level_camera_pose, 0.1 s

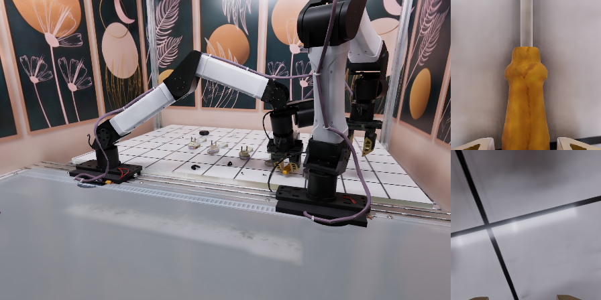R 362 207 699, 1 100 0, 84 -1 -54, 27. L 191 279 762, 23 92 31, 91 -9 -40, 23. Camera 295, 0 28 96, 100 0 0
R590552425501600500584499446027 L548570441523592531591491460023

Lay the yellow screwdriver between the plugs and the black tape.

R590552425501600500584499446028 L548569440524592531591490460000
